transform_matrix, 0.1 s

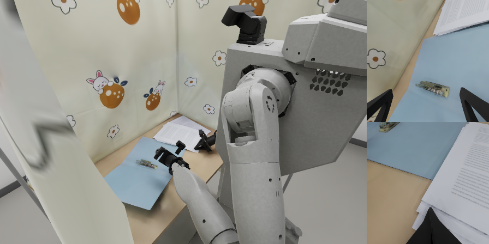R 346 -100 19, 65 52 -55, 62 -78 -1, 0. L 388 149 134, 83 -40 -38, -54 -46 -71, 89. Camera -117 661 830, 49 -66 -56, -80 -60 0
right matrix: 0.431 0.624 0.652 0.346 0.339 -0.781 0.524 -0.100 0.836 -0.005 -0.548 0.019; gripper: 0.000
left matrix: -0.112 -0.539 0.835 0.388 -0.795 -0.455 -0.401 0.149 0.596 -0.709 -0.378 0.134; gripper: 0.089

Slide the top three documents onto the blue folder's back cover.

right matrix: 0.431 0.622 0.654 0.340 0.336 -0.783 0.523 -0.105 0.837 -0.006 -0.547 0.019
left matrix: -0.111 -0.539 0.835 0.388 -0.795 -0.455 -0.400 0.149 0.596 -0.708 -0.378 0.134
